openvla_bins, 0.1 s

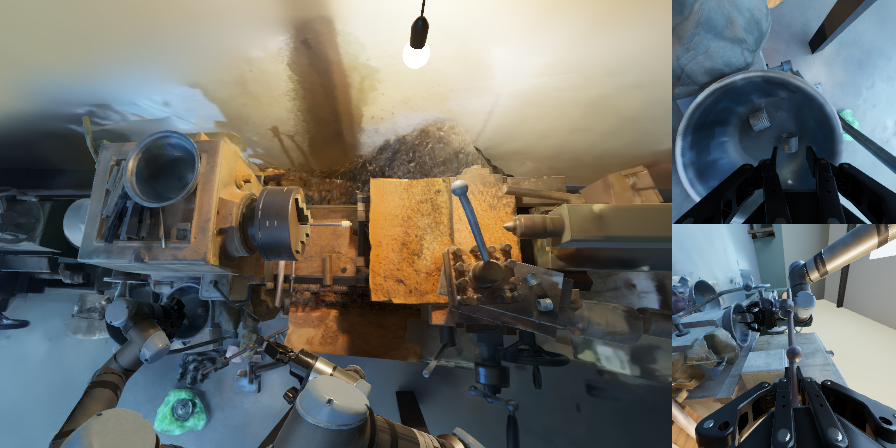R -211 328 911, -89 -38 24, -12 -32 -94, 11. L -558 344 1170, 8 35 93, -35 89 -30, 42. Camera 1050, -13 -23 -97

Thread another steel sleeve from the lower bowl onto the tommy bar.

128 128 128 128 128 128 0 128 129 132 128 128 128 125
